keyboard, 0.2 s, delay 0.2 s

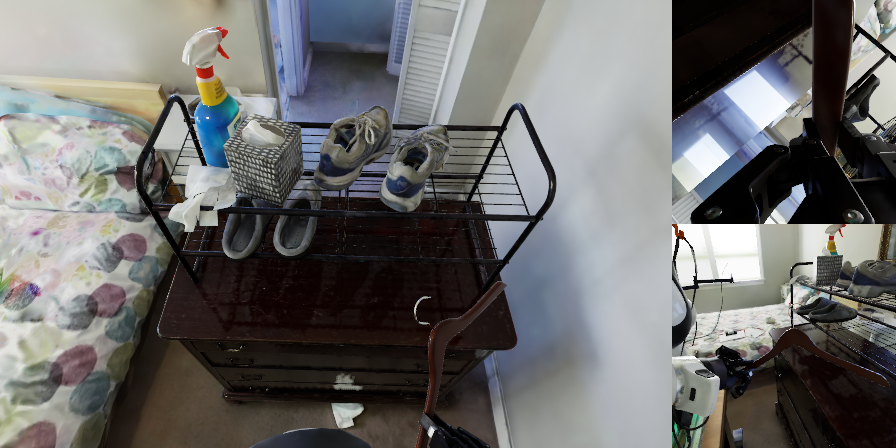R 179 733 107, -55 43 71, -74 -65 -17, 20. Camera 903, 1 80 60, 100 -1 0

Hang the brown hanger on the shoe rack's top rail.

> a3 w1 i4 q1 j2 x20
